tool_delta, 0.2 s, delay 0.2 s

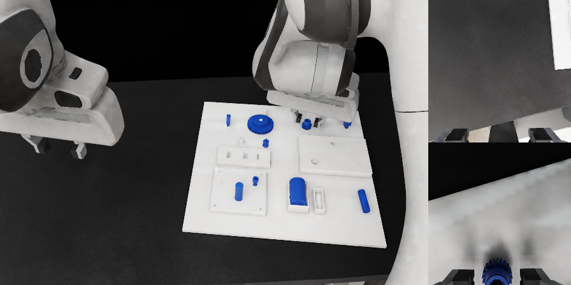R 219 681 745, 1 100 0, 93 0 -37, 32. L -226 453 436, 0 100 0, 98 0 -18, 43. Camera 710, 0 71 70, 100 0 0

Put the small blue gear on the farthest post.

R499500498500500500503 L500500500500500500501
